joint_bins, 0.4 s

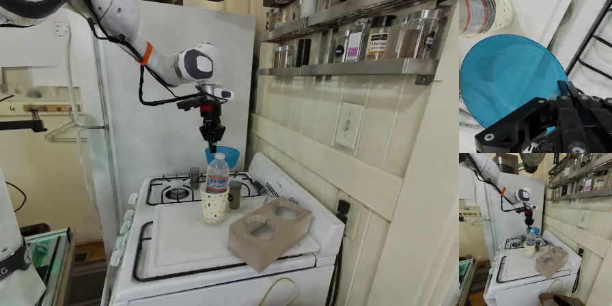R joints 21 10 -1 -107 -11 112 11, 564 156 241, -2 -21 -98, -21 96 -20, 3. Camera 259 -547 490, 44 84 -32, 89 -45 5

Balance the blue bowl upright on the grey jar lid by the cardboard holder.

125 134 124 133 123 130 136 0
